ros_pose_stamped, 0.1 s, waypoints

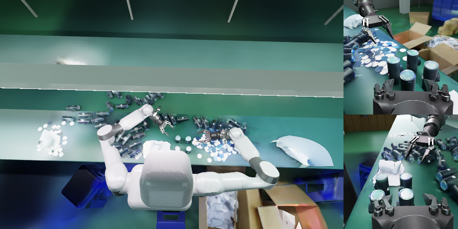R 344 -260 163, -1 88 -47, 100 1 0, 69. L 382 -47 152, -49 -73 -47, -83 55 0, 69. Camera 39 -47 1330, 40 0 -92, 3 -100 1
right_pose: {position: {x: 0.3441, y: -0.2596, z: 0.1633}, orientation: {x: -0.606, y: -0.608, z: -0.360, w: 0.364}}
right_gripper: {position: 0.0694}
left_pose: {position: {x: 0.3816, y: -0.0467, z: 0.1518}, orientation: {x: 0.406, y: -0.757, z: 0.242, w: 0.452}}
left_gripper: {position: 0.0692}

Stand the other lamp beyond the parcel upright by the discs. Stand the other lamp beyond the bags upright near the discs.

right_pose: {position: {x: 0.3459, y: -0.2596, z: 0.1656}, orientation: {x: -0.608, y: -0.607, z: -0.360, w: 0.365}}
right_gripper: {position: 0.0701}
left_pose: {position: {x: 0.3814, y: -0.0466, z: 0.1554}, orientation: {x: 0.405, y: -0.756, z: 0.243, w: 0.453}}
left_gripper: {position: 0.0705}
